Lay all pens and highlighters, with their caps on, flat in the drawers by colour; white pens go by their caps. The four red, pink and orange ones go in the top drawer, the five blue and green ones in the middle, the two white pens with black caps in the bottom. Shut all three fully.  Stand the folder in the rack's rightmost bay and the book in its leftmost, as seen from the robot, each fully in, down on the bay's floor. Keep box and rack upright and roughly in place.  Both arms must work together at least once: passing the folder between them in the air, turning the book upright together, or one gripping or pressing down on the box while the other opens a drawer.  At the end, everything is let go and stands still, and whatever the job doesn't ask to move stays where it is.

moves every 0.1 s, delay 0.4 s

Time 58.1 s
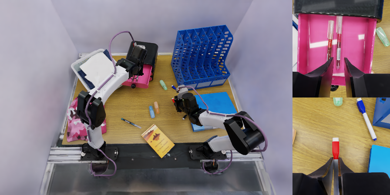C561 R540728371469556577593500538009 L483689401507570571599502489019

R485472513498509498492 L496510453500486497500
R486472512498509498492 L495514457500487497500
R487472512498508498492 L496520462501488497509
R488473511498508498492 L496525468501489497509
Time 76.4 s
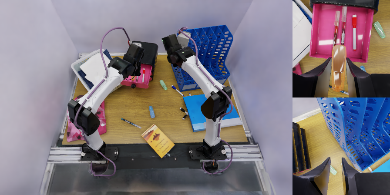C561 R541674416532554578592500461021 L479677393507570571599501490026

L500524527500506499490
L497524526499505499490
L497519522500504498490
L500516519501505498490
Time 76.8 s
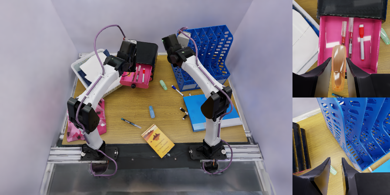C561 R541674416532554578592500461021 L474679401510568572599500486026

L502513517501505498490
L502513517501505498490
L501514517501504498490
L500513516501504498490
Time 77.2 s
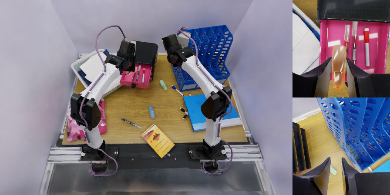C561 R541674416532554578592500461021 L472684405509570571599501486026

L500512516501504498490
L501511514501504498490
L502511513501504498490
L503509511501504498490
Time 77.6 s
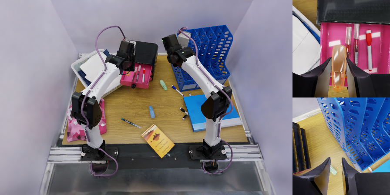C561 R541674416532554578592500461021 L471686407510570570599501485026

L503507510501504498490
L503507509501504498490
L503507509501504498490
L502506508501503499490
